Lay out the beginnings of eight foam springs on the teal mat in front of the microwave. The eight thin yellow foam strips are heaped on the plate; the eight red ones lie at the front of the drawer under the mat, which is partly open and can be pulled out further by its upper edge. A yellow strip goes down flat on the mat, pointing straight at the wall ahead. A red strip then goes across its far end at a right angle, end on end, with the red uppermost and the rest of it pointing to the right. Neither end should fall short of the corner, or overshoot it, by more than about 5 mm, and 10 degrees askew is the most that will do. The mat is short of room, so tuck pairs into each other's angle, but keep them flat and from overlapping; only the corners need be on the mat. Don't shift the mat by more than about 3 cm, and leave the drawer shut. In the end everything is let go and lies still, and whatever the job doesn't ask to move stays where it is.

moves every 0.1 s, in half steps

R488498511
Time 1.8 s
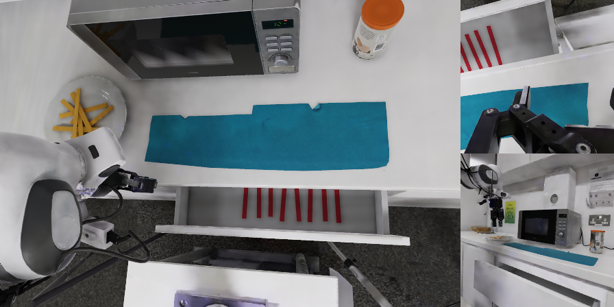C573 R420650275506599509404503527087e440555155

R473496523499496502500
R437492557497492501485
R403486587496490502485
R371484619493486503476
R354486641491486503485
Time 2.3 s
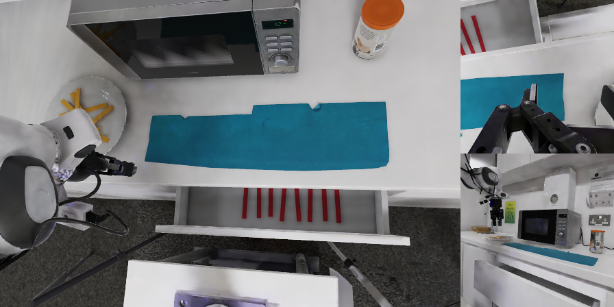C573 R408647283504599509402502520069e439553166

R349488653488486504475
R348490659488486504482
R350490655486486503478
R351488654484486502487
R362486640484488502480
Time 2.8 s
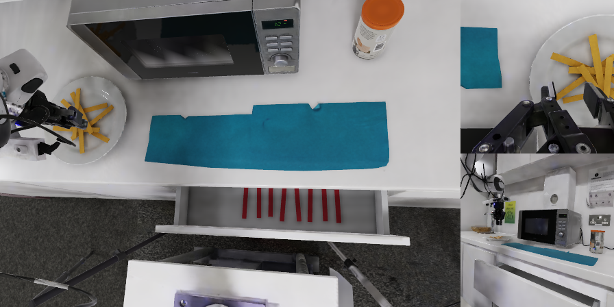C573 R381645308501600505400500509036e437553200

R375486627487490501489
R406490601490494501489
R433492578493498500495
R461492549
R480488530
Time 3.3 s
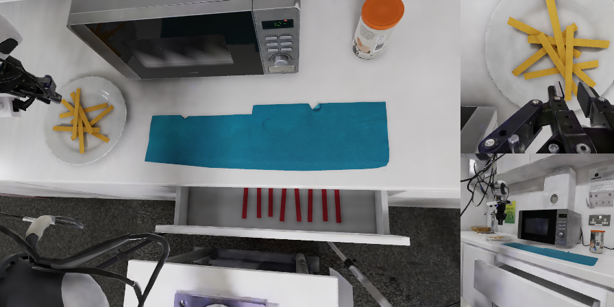C573 R367645322498600501400498504024e433562221

R492486516
R498486511
R498488506
R500490504
R500494504
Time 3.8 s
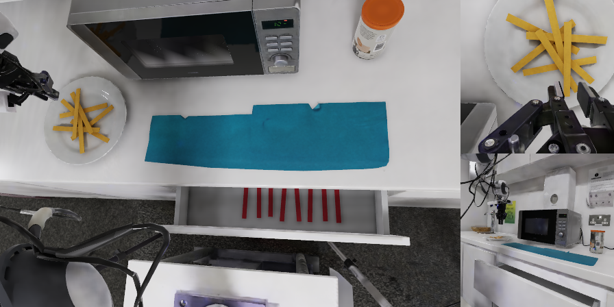C573 R366643323499600500400499504024e433563223

R500498504
hold
hold
hold
hold
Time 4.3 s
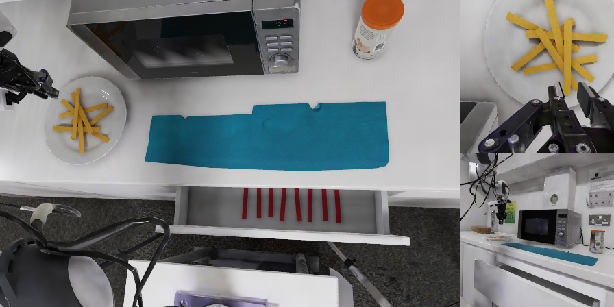C573 R366643324500600500400500505024e432564225

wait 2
R495516497500496500500
R491536496
R479582496500490500500
R471624498500488500500
R472636499502488501500
R480628501503490502500
